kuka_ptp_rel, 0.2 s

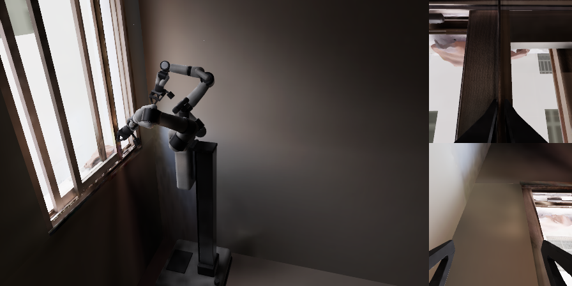R joints -45 141 8 -128 -2 -78 -34, 280 -252 342, 31 -5 -95, 1 100 -5, 89. L joints -127 52 -105 -124 -35 -6 -46, 399 68 196, 71 2 -71, -1 100 2, 8. Camera -604 1511 1017, 23 -86 -45, -97 -26 0

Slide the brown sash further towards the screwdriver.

L: PTP_REL {A1 -2.11, A2 2.73, A3 -0.33, A4 -2.32, A5 0.75, A6 -1.28, A7 -0.28}
L: GRIP(44.0)
